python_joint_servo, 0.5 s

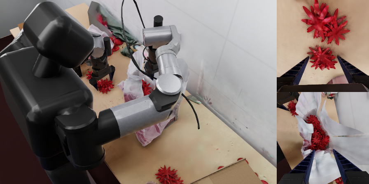R joints -94 -32 60 -72 -81 85 -105, 479 5 269, 18 22 -96, 96 -26 12, 64. L joints -44 64 -58 -84 75 63 -38, 358 326 14, 0 -1 -100, 99 14 0, 102. Camera -114 -619 1141, 40 52 -75, 80 -61 0
right.servo_j([-1.644, -0.560, 1.045, -1.254, -1.411, 1.486, -1.836])
right.gripper.move(0.064)
left.servo_j([-0.760, 1.125, -1.015, -1.464, 1.304, 1.102, -0.660])
left.gripper.move(0.102)

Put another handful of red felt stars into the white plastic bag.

left.servo_j([-0.760, 1.118, -1.016, -1.457, 1.301, 1.100, -0.660])
left.gripper.move(0.099)
